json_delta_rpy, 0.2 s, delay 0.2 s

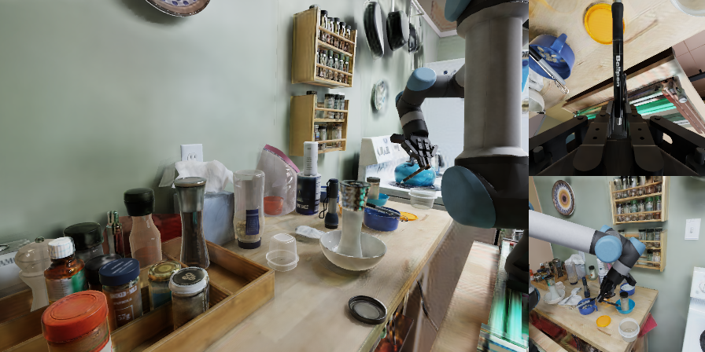R 305 -266 186, -41 48 -78, -64 -76 -13, 10. Camera 95 736 311, 67 -72 -19, -73 -69 1

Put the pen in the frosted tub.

{"arm": {"position": {"x": 2.0, "y": -28.4, "z": 4.2}, "rotation": {"roll": 3.9, "pitch": 6.4, "yaw": -5.2}, "grip": 0.00}}
